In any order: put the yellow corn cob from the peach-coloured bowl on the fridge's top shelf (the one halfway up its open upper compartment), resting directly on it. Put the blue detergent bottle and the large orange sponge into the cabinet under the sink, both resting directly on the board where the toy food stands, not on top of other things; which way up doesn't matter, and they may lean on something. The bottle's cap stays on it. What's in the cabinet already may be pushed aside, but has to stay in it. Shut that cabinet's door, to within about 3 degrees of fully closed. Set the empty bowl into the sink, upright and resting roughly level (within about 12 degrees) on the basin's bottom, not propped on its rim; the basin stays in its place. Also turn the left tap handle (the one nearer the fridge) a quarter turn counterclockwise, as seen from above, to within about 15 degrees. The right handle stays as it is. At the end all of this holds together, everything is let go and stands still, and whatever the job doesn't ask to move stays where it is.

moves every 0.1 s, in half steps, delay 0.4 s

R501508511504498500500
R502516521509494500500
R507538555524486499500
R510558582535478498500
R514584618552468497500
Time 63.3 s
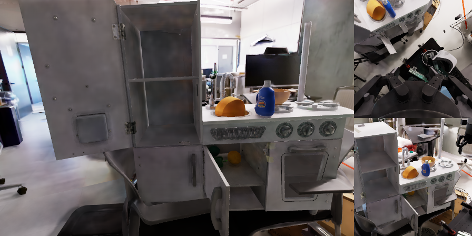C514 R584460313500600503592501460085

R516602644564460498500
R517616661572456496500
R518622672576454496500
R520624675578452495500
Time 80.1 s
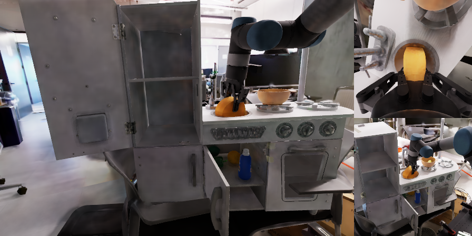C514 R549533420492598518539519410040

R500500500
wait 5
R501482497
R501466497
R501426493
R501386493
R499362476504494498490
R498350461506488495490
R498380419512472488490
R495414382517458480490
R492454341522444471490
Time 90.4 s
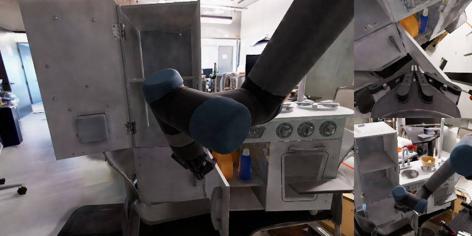C514 R510569359527588539582500443001

R659494551518466491499
R661494568518464491499
R647492585520464490499
R637496600520464490499
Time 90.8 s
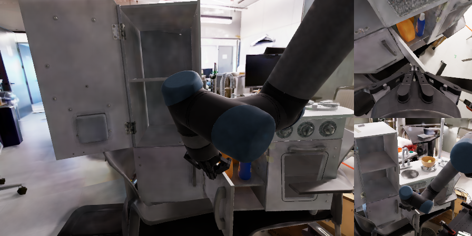C514 R521569360526587542585500448001

R613496602518466491499
R594498603517470494499
R571500594513474496499
R556500586512478496499
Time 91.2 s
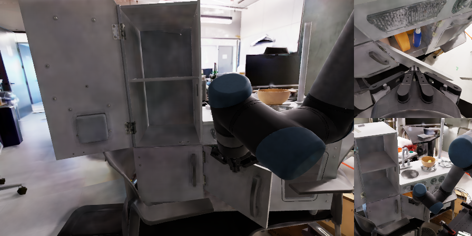C514 R539569368522582552592500461001

R541500573510482497499
R530500561508484498499
R522500549507486496499
R519500542505488497499
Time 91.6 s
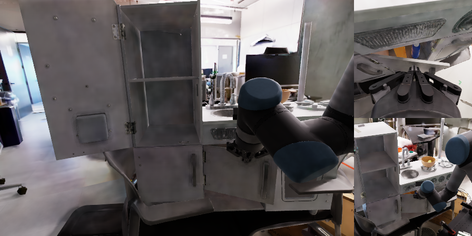C514 R551568380517578560596500473001

R512500530504492498499
R510500520
R505502511
R504502504
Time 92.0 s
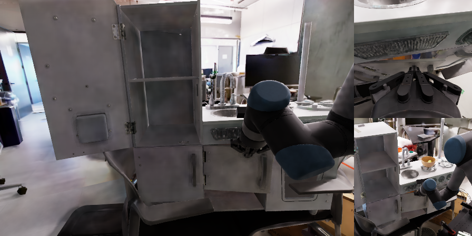C514 R554568388513575564598500480001

R504502503
hold
hold
hold
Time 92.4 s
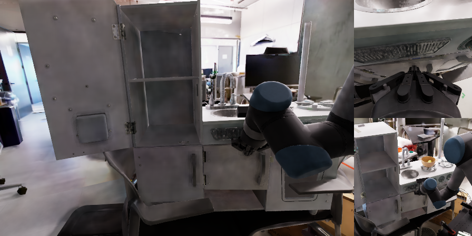C514 R555568391512574566598500482001

hold
hold
hold
R502490486
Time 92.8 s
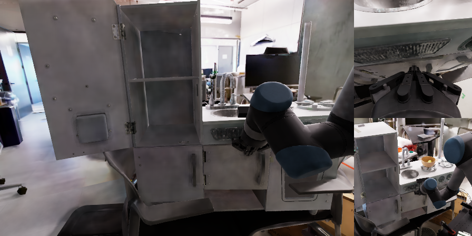C514 R556568391512574566598500483001

R504480471498500501499
R514442448492502502540
R523406429488504504540
R533360437485510505540
R542326450481514507540
R549304469479518508540
R553290480479520508535
R559286497476524510523
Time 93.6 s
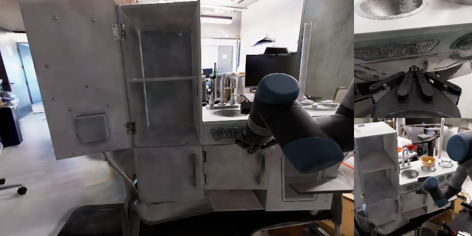C514 R557563386512576564598500482007

R563284511474526511522
R575298543469534513512
R583310573463540516500
R591346611458548519500
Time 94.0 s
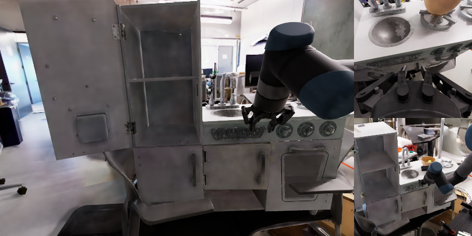C514 R563541382514582556597501475046

R596378640456552520500
R598414661454554520500
R595442674453556519500
R586464665457550517500
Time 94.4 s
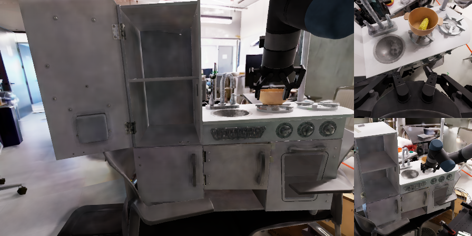C514 R571518387516589543593502463064

R576476650461546515500
R560486616469536513500
R545492587476528510500
R529496555486518507500
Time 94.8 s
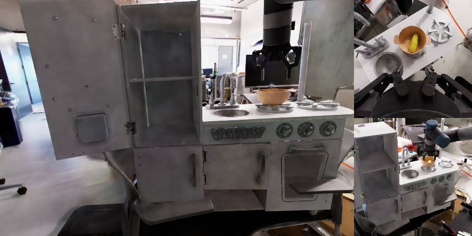C514 R582506406515596523582500443063

R518498531491510504500
R508498516495506503500
R504500507
hold
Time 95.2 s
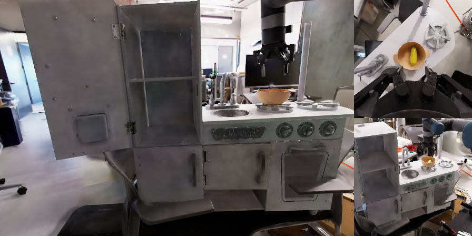C514 R590504422512599507572496431063

hold
hold
hold
hold
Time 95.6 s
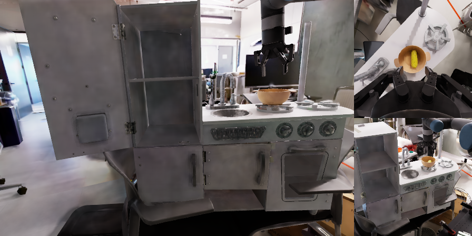C514 R592504425511599504570495429063

hold
R499512498502496495477
R500524500504494491477
R500548500507490483477
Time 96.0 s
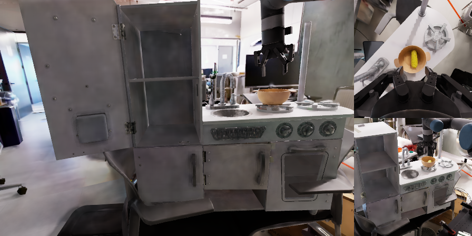C514 R592504425511599503570494428063

R501568502509486478490
R505576502508486480490
R509582504507490483500
R512584505504492489500
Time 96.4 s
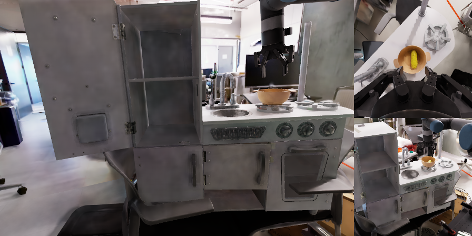C514 R592505425512599503570494429057

R514588506502496495500
R513578505
R513570505
R510550502
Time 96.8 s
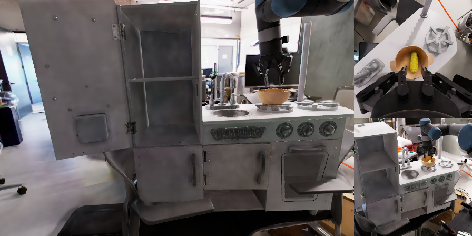C514 R593514425520598507573490432041

R507532501
R503518501
R502510499
R500506500
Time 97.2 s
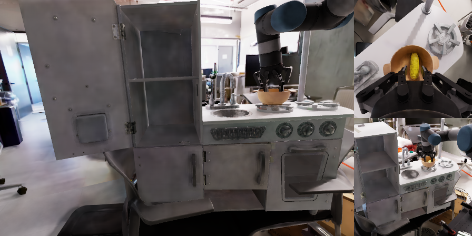C514 R594523426521597508573489433041

hold
hold
hold
hold
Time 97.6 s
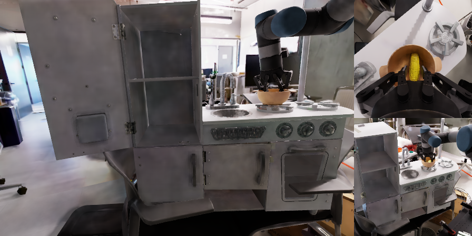C514 R595526426521597508573489433041

R500498500500500500460
R500498500500500500460
R500498500500500500460
hold
